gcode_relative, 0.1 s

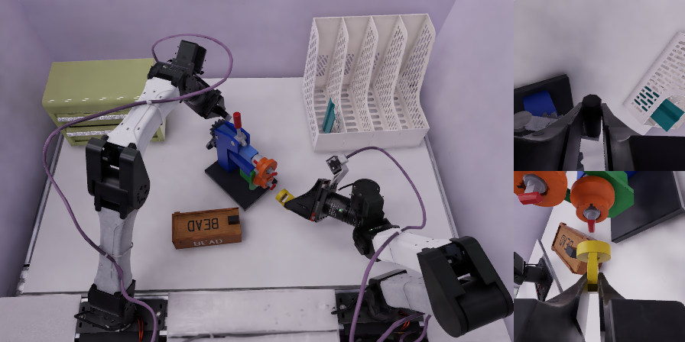R 236 -102 109, 53 82 -22, 43 -49 -76, 9. L 501 80 154, 47 -24 -85, 58 -64 50, 19. Camera -165 16 952, 51 -4 -86, -4 -100 2

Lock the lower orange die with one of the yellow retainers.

T1 G91 G1 X2.9 Y3.1 Z-0.6 A0.2 B0.4 C0.1 S0.0
T2 G91 G1 X0.0 Y0.0 Z0.0 A0.0 B0.0 C0.0 S0.0
